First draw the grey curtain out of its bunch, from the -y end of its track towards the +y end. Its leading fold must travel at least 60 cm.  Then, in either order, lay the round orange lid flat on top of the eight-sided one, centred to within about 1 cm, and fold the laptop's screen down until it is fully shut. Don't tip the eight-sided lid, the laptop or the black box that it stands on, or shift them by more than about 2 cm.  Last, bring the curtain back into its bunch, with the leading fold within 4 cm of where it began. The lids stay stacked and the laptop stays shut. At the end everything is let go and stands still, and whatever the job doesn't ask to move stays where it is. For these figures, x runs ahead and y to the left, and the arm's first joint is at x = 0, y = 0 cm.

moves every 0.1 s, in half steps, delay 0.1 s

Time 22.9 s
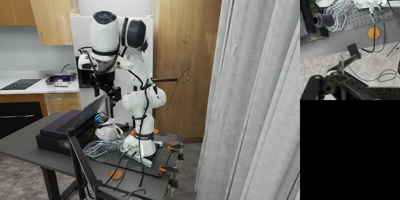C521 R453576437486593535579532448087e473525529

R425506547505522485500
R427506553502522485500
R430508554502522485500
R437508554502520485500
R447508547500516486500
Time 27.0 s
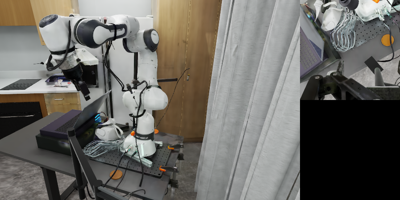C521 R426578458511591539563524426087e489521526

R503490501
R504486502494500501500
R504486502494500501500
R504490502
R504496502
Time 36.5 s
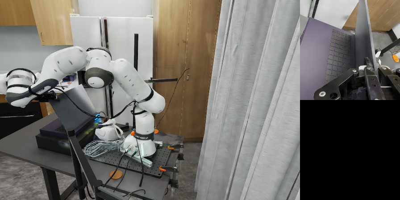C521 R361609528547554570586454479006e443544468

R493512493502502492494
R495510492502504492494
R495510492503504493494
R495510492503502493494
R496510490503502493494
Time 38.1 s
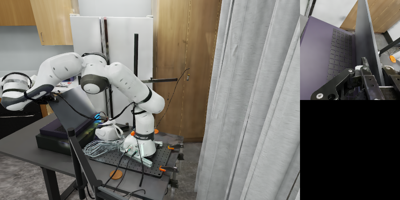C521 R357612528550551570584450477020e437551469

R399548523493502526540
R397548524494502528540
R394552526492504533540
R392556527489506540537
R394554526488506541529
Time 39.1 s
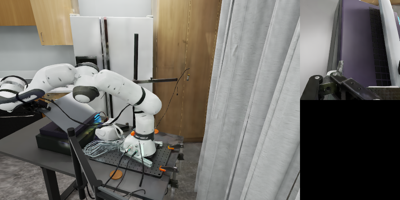C521 R334632533541572556591468476088e423566481

R420582519485506547500
R432584516485504547500
R442580513485504545500
R451574509486504542500
R463554504489504535500
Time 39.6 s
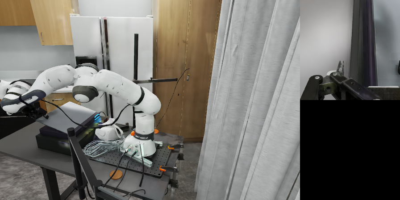C521 R325648536527583548595483476088e422567484

R472542501492504529500
R481532496493504523500
R484528493494504520500
R484526493495504518500
R484524493495504518500
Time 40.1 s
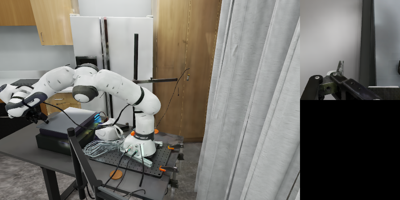C521 R323656537522586546596488476088e422568484

R484524493496504517500
R484528493496504517500
R484534493496504517500
R484536493496504517500
R484536493496504517500
R484536493496504517500
R484536493496504517500
R484536493496504517500
R484536493496504517500
R484536493496504517500
R484536493496504517500
R484536493496504517500
R496494486495508518500
R506454480495512518500
R534428460491522520500
R562402440488530522500
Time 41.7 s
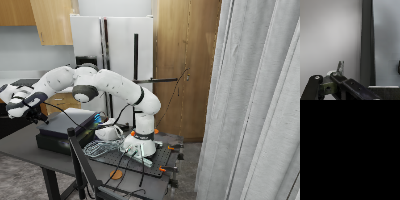C521 R323656537522586545596490474088e422566484

R584402426486534518500
R600412423485534517500
R604430428485534514500
R610452434487534513500
R612464437487536513500
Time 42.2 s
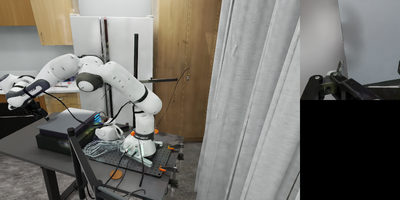C521 R333643527523590537591494459088e431552481

R611472440487536513500
R613476439487536513500
R613480439487536513500
R611482440487536513500
R610488438486536511500
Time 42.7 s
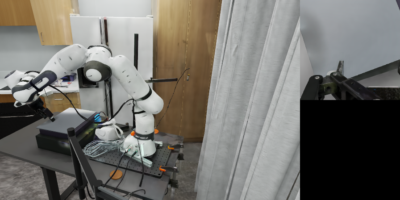C521 R349640517528591529581494442088e442540479

R610492438486536511500
R609496441489534512500
R611500440489534512500
R611504440489534512500
R610506443489534512500
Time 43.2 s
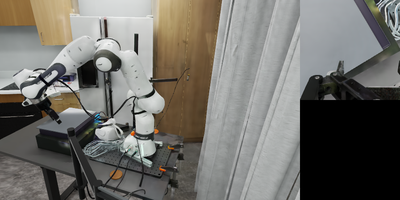C521 R365639508532592520568492427088e453531482

R610510445489532512500
R611512447491532513500
R608516446491530513500
R611520444491530513500
R612522442490530511500
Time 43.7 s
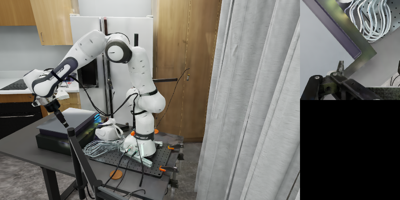C521 R380640500535593512553491416088e465524489

R610524443490530511500
R609528441489530512500
R611532440489530512500
R610534438489528512500
R611536433490528511500
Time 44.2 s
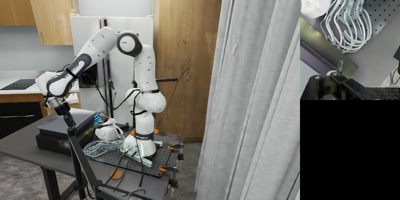C521 R396643493535593505537491408088e476519500

R609536429490528511500
R609538429490528511500
R606540429490528511500
R606542429492528510500
R603544431492528510500
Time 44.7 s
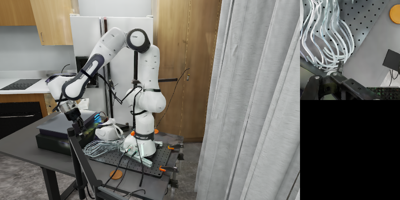C521 R411648484535594498521490403088e485518510

R599544428496528509500
R597546425498530508500
R593544423500530507500
R590546418501530506500
R587548413503530505500
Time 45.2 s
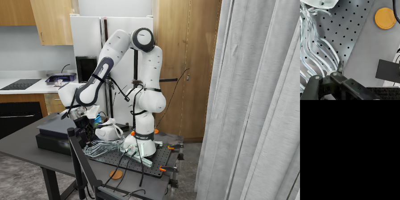C521 R425655475533594496505494400088e490518514

R584550412505528504500
R582552420505524504500
R576554436505518504500
R566552451503514505500
R553540467500510504500
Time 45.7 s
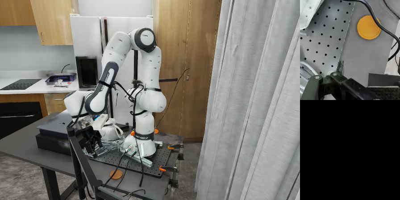C521 R435662462532595497492499400088e489517511

R547536477499508503500
R543532482498508504500
R544532484498508504500
R544532484498506504500
R543530485498506504500
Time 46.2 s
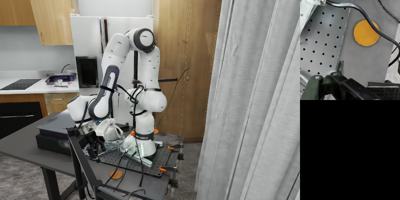C521 R440666460533595498490501401088e487517507

R541528486496506505500
R541526486496504505500
R542526488496504505500
R539522490496504505500
R532518491496504505500
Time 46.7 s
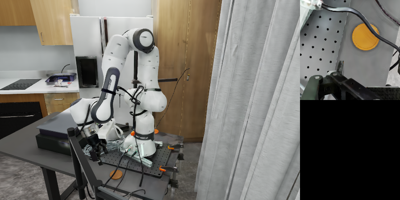C521 R442669459533595498489501401088e486517504

R529514494496504505500
R526512493496504505500
R528510492496504505500
R528510492496504505500
R526508493
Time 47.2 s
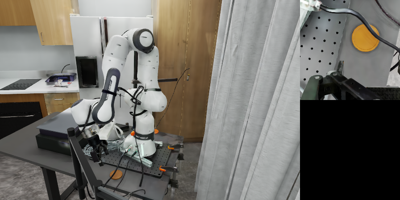C521 R443670458532595498489501401088e486517504

R520504494
R511498495
R502494496
R499492498
R497494499
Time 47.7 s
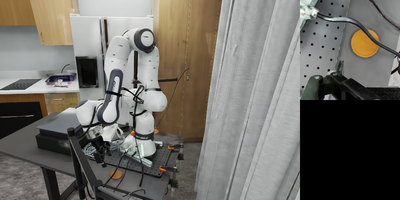C521 R447672458530595496487500401088e486517505

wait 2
R499502503
R498502504
R498502504
R498502504
R498502504
R498502504
R498502504
R498502504
R498502504
hold
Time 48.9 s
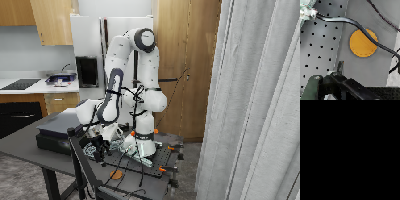C521 R446671457530595495487499401088e487517507

hold
hold
hold
hold
hold
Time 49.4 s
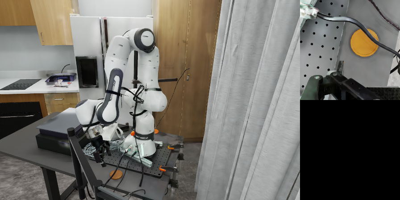C521 R446671458530595496487500401088e486517506

hold
hold
hold
R514520496500500500460
R526540493500500500460
R532562491500500500460
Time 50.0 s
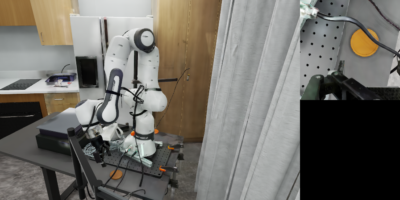C521 R447671457531595496487500401081e486517504

R535578495501500502460
R525584503502498503460
R518582510504498507460
R506572513504498507460
R497560511505498508460
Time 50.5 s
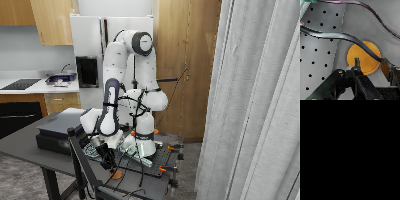C521 R454682455534594494487499401035e481519489

R486546508504500510469
R482536509504500510478
R469524510502500511487
R457514510501500513500
R436512514502502518500
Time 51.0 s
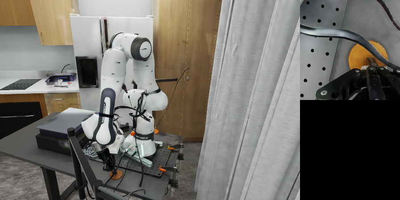C521 R455688455533594496488500401000e479522476

R416506520505502523500e489508486
R397506524505502527500
R402508528506500525500
R432508526504500518500
R449506525504500514500
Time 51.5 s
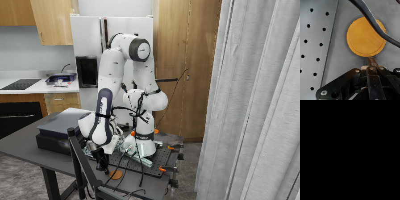C521 R443688456524597496487499401000e478523475

R460506523505500511500
R468490520504500510500
R474474519503500508500
R488462515502502511500
R507452503499504513500
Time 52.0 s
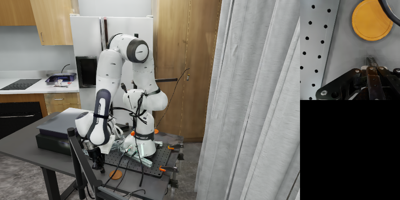C521 R437688459521598500490502401000e477523475

R520460494495506510500
R527470490491506508500
R524482492490506506500
R515488498493504507500
R510492501494504506500
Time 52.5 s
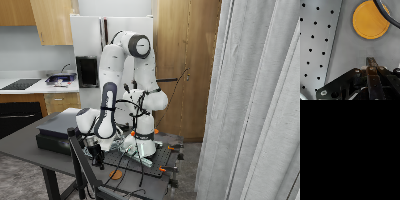C521 R437683459518598500489502401000e479520484

R509494499494504506500
R509494499495504503500
R508496497
R503496498
hold
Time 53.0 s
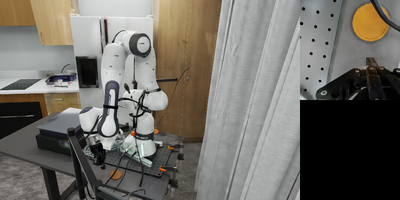C521 R439682459516599498487500401000e480519487

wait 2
R497502502
R497502502
R497502502
R497502502
R497502502
R497502502
R497502502
R497502502
R497502502
R497502502
R497502499
hold
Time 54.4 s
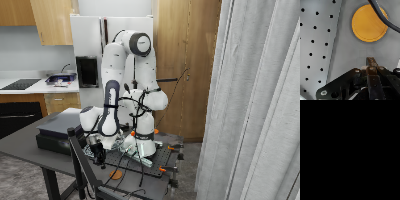C521 R439682459516599497487499401000e480519488

hold
hold
hold
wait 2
R533506493499500491500
R555512489497500483500
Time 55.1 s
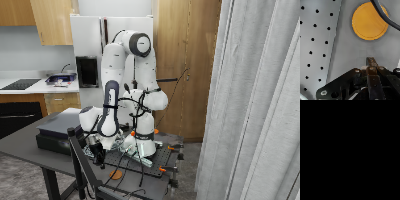C521 R438682459516599498487500401000e480519487

R570514487496498479500
R559514492498496482500
R548516494498496485500
R541516493497498488500
R536516494497498488500
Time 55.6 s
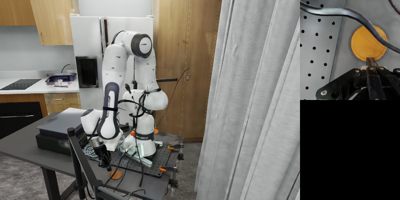C521 R448685457525597497486500401000e481520484

R529516494498496489500
R518512496497496492500
R511514495
R508516497
R506520499
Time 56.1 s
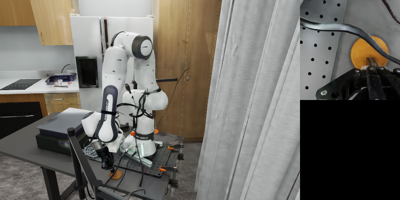C521 R452687456530595496487500401000e481521479

R506522499
R504522500
R503516501
R500500500500500500500
hold
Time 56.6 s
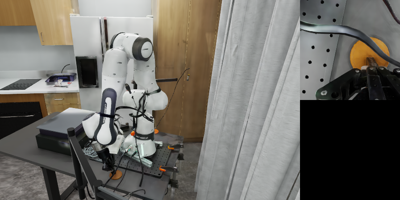C521 R453689456530595496487500401000e481522476

R501498502
R501496502
R501494502
R501492502
R501492502
